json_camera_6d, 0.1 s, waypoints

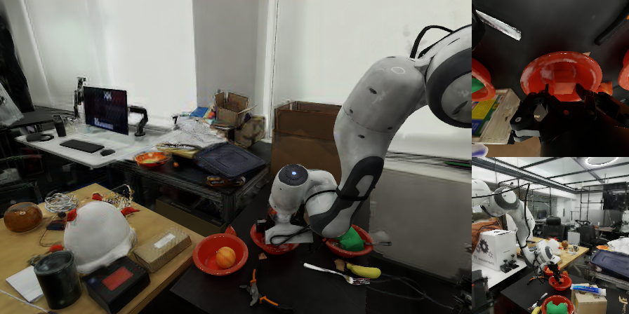R 132 275 844, -3 68 73, -100 2 -6, 70. Camera 611, 1 -93 -37
{"arm": {"position": [0.132, 0.275, 0.844], "rotation": [0.052, 0.733, -0.678, -0.998, 0.016, -0.059], "gripper": 0.070}}

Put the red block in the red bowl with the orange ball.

{"arm": {"position": [0.130, 0.284, 0.851], "rotation": [0.040, 0.718, -0.695, -0.999, 0.010, -0.047], "gripper": 0.070}}
